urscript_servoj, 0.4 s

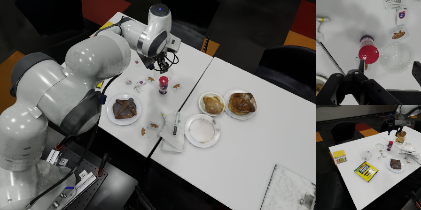R joints -38 31 32 -98 -18 127 32, 668 -116 217, 4 3 -100, 55 83 5, 75. Camera 101 -429 1072, 40 22 -89, 50 -87 1
servoj([-0.6607, 0.5492, 0.5569, -1.7045, -0.3058, 2.2116, 0.5630])
rq_move(39)

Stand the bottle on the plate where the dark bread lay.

servoj([-0.6313, 0.6271, 0.5114, -1.6273, -0.3582, 2.1686, 0.5925])
rq_move(38)
